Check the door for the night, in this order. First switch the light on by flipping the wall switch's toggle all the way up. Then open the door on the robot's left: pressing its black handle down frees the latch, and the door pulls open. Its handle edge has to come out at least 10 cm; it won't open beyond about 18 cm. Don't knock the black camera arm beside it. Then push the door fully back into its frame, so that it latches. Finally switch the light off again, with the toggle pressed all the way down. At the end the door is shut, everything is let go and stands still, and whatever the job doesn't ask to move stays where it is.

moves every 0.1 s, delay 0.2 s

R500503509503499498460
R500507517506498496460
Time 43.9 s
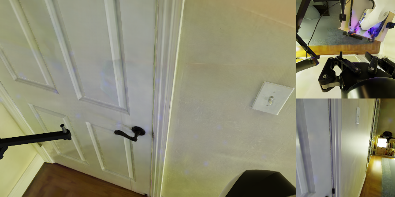C551 R555646256493599486407499537084e463586197

R500514536513497492460
R497519551519495489460
R497522561524495487460
R497522566528495486460
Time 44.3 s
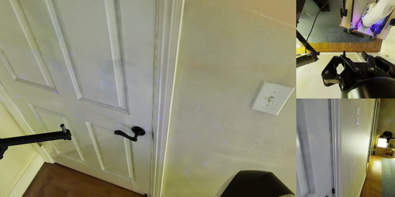C551 R557649262498600492406501535058e463587196

R500520566530495487460
R504519566531495488464
R509515564532495491472
R514513564533494492481
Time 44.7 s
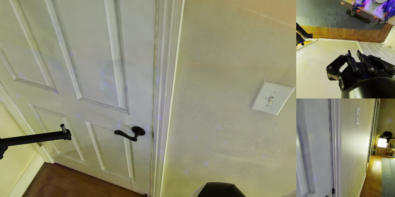C551 R560656285514596522405507530019e463589190

R521509563533493494490
R527506564532494494500
R532503564530496495500
R535502565528497496500
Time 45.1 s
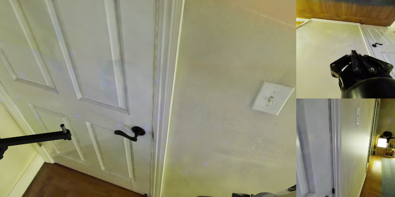C551 R564658303519584551404505528000e469589187

R535500563524498497500
R535497561522500497500
R534493561519501496500
R533490562518502496500
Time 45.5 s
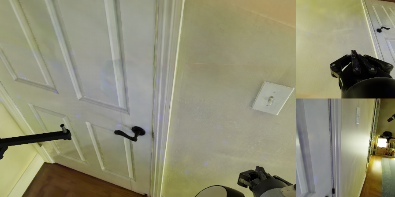C551 R574659323521563575404499527000e492589190

R529490563515503496500
R525490563515503496500
R519491557512503496500
R515492552511502497500
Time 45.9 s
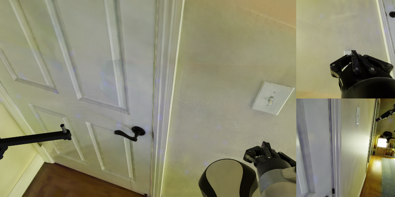C551 R582658341527549583405499531000e513593198

R512494540508501497500
R511495531506501497500
R510496519504500498500
R509496511503500498500
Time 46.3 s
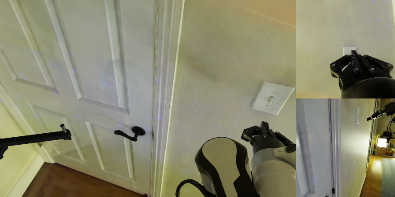C551 R584657354531542586406499534000e525598207

R508496506
R507497504
R505497504
R504498504
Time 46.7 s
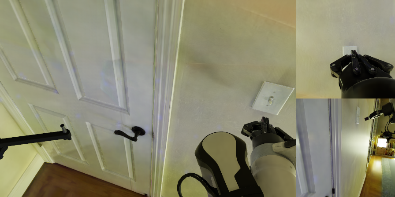C551 R585656356532540586406499535000e528599209

R503498504
R502499503
R501499501
hold
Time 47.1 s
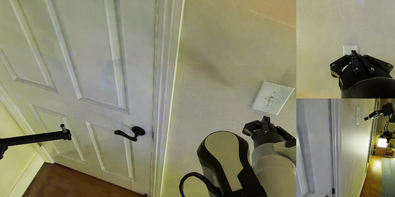C551 R586656357532539586406500534000e529600209

hold
hold
hold
hold
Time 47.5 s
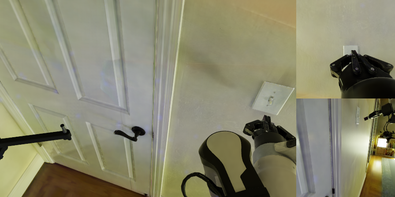C551 R586656357531539587406499534000e530602210

R506503511
R513507523
R515506528
R514503529
R511498523
R509497516
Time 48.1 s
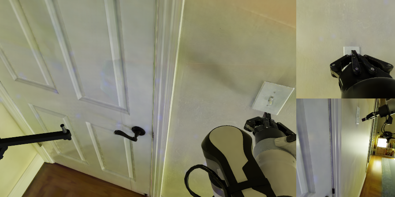C551 R588658362531539587406499534000e532603214

R507497509
R505498504
R504498501
R503499500
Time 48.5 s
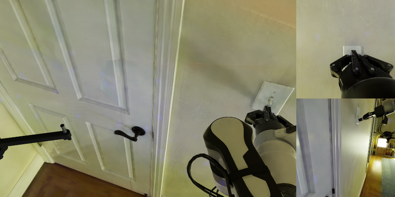C551 R590658367531538587406499534000e534604219

R502499500
hold
R500498501
R500496501
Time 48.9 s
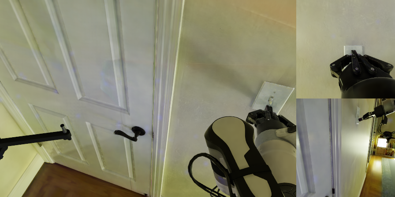C551 R591657367532538587406499535000e534604219

R500493501
R499491500
R499490499
R498490498
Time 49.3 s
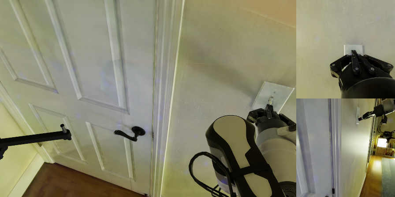C551 R591656368531538587406500534000e533603219

R498489497
R498486496
R498483496
R498480495501501503500
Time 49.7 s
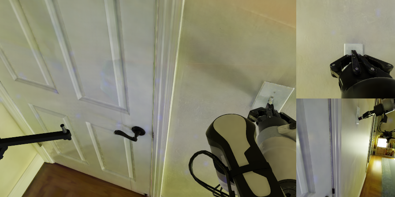C551 R591655367531539587406501533000e532602220

R497478495502502503500
R498476495502502502500
R497476496502502502500
R497479496501502502500
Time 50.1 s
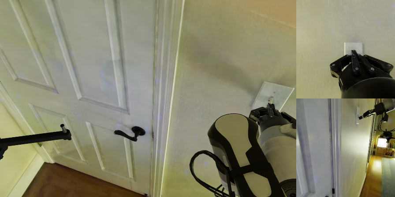C551 R591653367530539587405501532000e530600219

R494482489501502503500
R492480484501502503500
R492481486501502502500
R493488489501502502500
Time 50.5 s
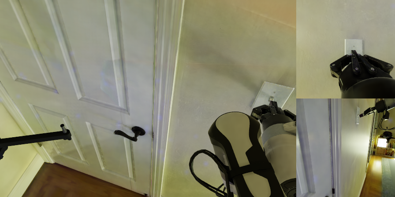C551 R591649365530539587405501532000e527598217

R493500492499502503500
R493506494499502504500
R493507494499502504500
R494506494499502504500
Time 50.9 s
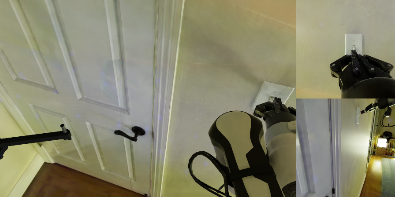C551 R591644364531537588406502533000e525597215

R495505494499501503500
R497503496
R498501498
hold
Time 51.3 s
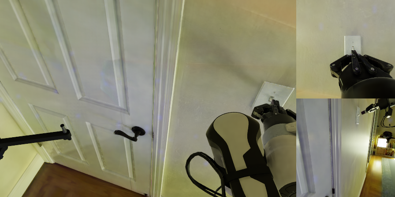C551 R590645362531539587406500534000e524596215

hold
hold
hold
hold
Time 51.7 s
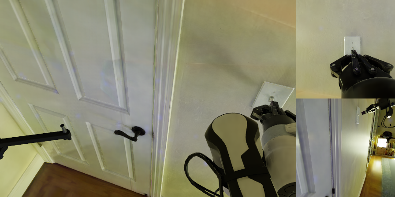C551 R589645362531539587406499534000e523595214

R499499498499499496500
R496499495497498492500
R488502489492495483500
R481505484487493476500
R468513481482492470500
R458521480479492468500
R446533485478492469500
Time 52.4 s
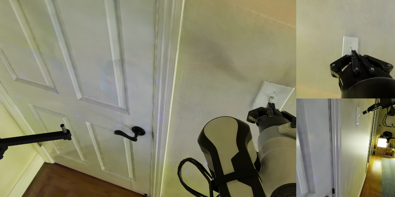C551 R585645360531541586405512529000e518593214

R439543489477493471500
R435551495478493475500
R434554500480493479500
R435555505483493483500
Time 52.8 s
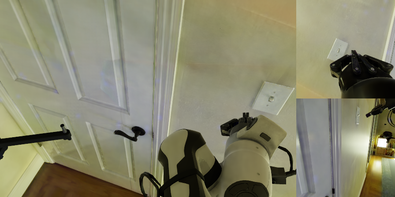C551 R567654356535549580410540515000e503586217

R436551509485493486500
R437548514488492489500
R438545518490491491500
R440544521492490493500
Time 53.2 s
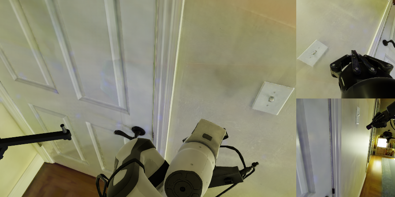C551 R544673358535559572415552499000e489582229

R440544523493490495500
R438544528495489497500
R436544532496488498500
R437546535497487499500
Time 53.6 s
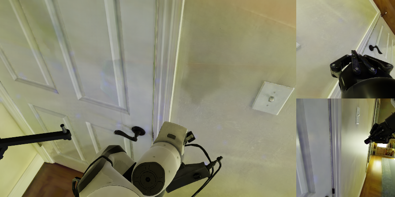C551 R525691362530567567417554483000e481584242

R439546538498485500500
R442546543498483501500
R445546547499481501500
R446546552500479502500
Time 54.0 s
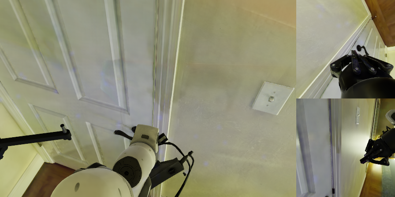C551 R504709368519574565420550467000e475589256

R446546556500476502500
R449544557501474502500
R453542558502472501500
R462533555503474501500
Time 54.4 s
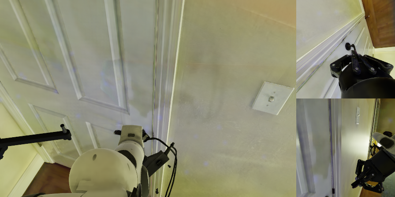C551 R486729378502579561430544445000e480600272

R469526551503476500500
R477514544504481500500
R483505538504485499500
R488496530505489499500
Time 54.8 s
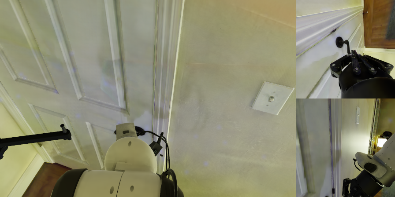C551 R477741387488580558442542430000e489611283

R491490523505492498500
R493486518505493498500
R493484514505494497500
R494483513504494497500
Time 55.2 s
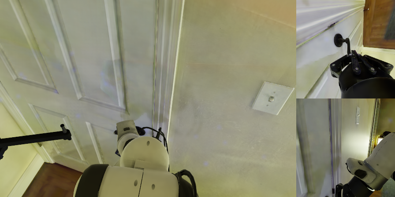C551 R475746392483580557446541427000e495617287

R495484512504495497500
R496485510504496497500
R498490506502497498500
R499493501
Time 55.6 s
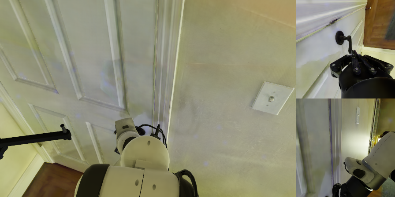C551 R474743395482579559449544426000e495617287

R499496499
R500498497
R501499497
R501500497
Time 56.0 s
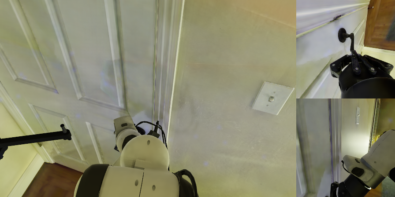C551 R473742396482578560451546426000e495617287

R501500496
R500500497
R500500497
R500500497
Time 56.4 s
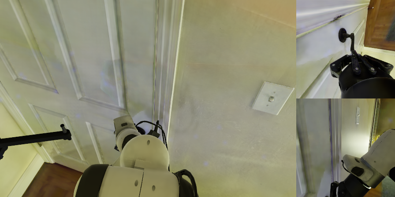C551 R474742396482578560451545426000e495617286

R500500498
hold
hold
hold
hold
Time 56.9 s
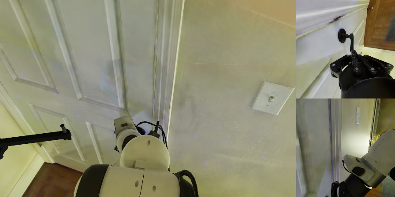C551 R474742395482578559451545425000e495617286

R499504503500500499540
R498507505500500498540
R497513510500500498540
R495519515500501499536
R495525522500501499528
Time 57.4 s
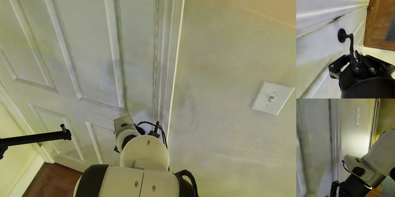C551 R473742395482579559451545425016e495617286

R495531528501501500520
R495532530501501500511
R496531530
R497527526
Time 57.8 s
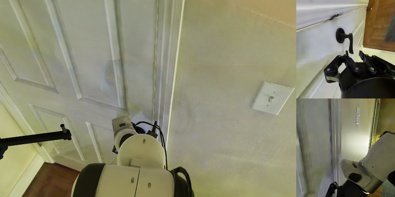C551 R472746397483580558451544424047e493620289

R498522523
R499516519
R500512515
R500509513
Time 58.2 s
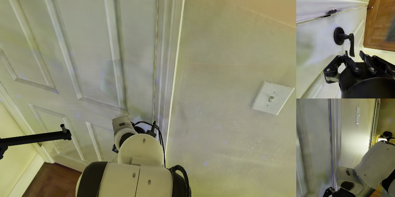C551 R471751401482580558451544425048e493625292

R500508512
R500508511
R500509510
R499509509
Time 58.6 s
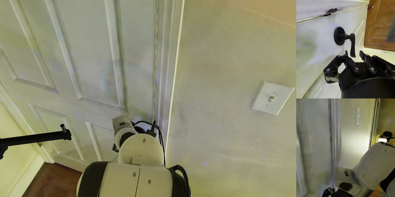C551 R471752402483580558451544425048e493627293

R499507507
R499503504
R501500502
R501498500
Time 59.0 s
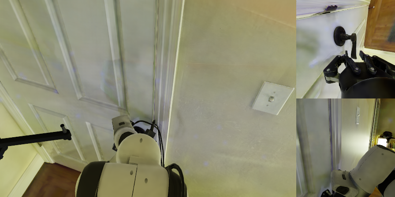C551 R471754404483580558451545425048e492629294

R501497499
R500497499
R500497498
R500498498
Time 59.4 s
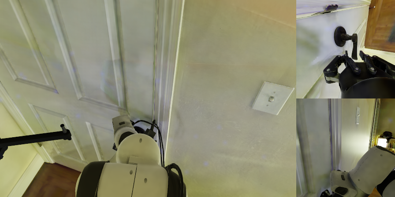C551 R471755405484579559451545425048e492630294

R500498498
R500499498
R500499497
R500499497
R500499497500500500460
R500499497500500500460
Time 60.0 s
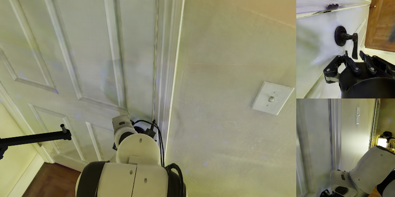C551 R471754405483579559451545426048e492630294

R500499497500500500460
R500499498500500500465
R500499498500500500474
R501498500500500499479
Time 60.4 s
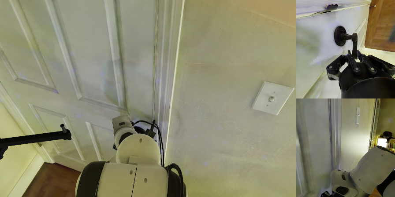C551 R471755404483579559451545426021e492630294

R501498500500500499479
R501498500500500499479
hold
hold
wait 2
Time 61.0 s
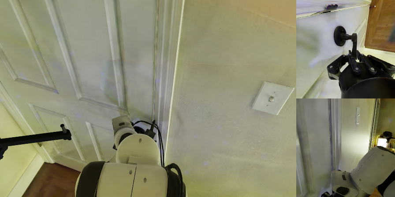C551 R471754404483579559452546425021e491629294

R500505500499499497490
R500511500498498493490
R501521500497494487490
R502531499495491482490
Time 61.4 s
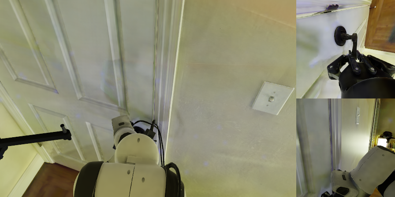C551 R471754404485579559453547425021e489629295

R506539497492489479490
R510546495490488477490
R515550493488488477490
R521553491488488477490
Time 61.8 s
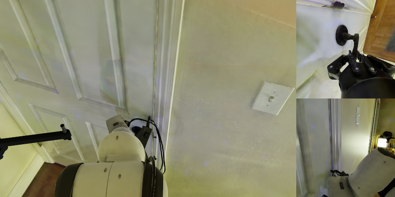C551 R471757404493582557466551421020e481629295

R524552489488490480490
R528551487488491483490
R528547485489493486490
R528544483490495488490
